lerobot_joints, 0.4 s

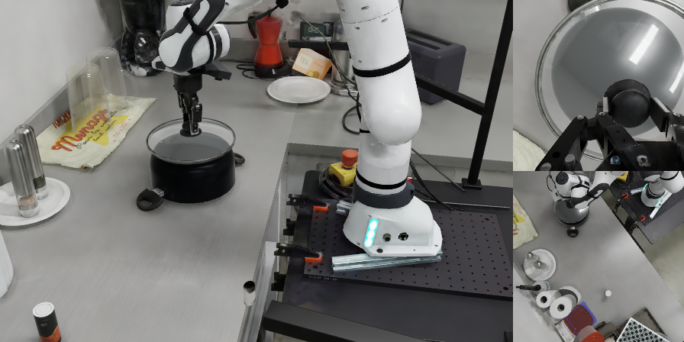R joints 2 19 -29 -124 13 141 -70, 504 -254 182, 0 -1 -100, -57 82 -1, 47. Camera 91 1143 947, 14 -84 -53, -99 -16 0
{"j1.pos": 1.6, "j2.pos": 18.8, "j3.pos": -28.5, "j4.pos": -124.2, "j5.pos": 12.9, "j6.pos": 141.1, "j7.pos": -70.0, "grip.pos": 56}

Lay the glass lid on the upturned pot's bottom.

{"j1.pos": 1.4, "j2.pos": 18.9, "j3.pos": -28.5, "j4.pos": -122.9, "j5.pos": 13.1, "j6.pos": 139.4, "j7.pos": -70.1, "grip.pos": 9}
